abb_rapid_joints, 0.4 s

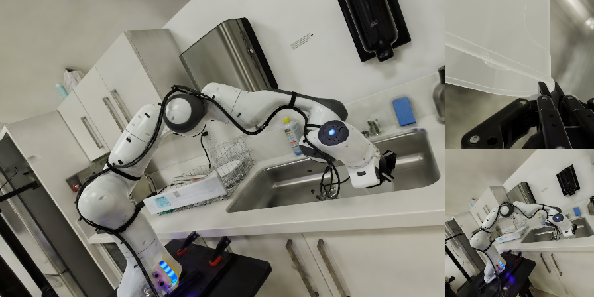R joints -33 59 -16 -81 85 144 19, 593 -525 103, 65 0 -76, 59 -64 50, 9. Camera -199 -807 555, 63 75 -17, 63 -63 -46
MoveAbsJ [-33.4,59.0,-16.2,-81.4,84.6,143.7,19.1], vmax, fine, tool0;
g_MoveTo 9.3;

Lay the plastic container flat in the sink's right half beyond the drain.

MoveAbsJ [-35.3,66.0,-16.9,-71.3,83.3,143.6,26.2], vmax, fine, tool0;
g_MoveTo 0.0;
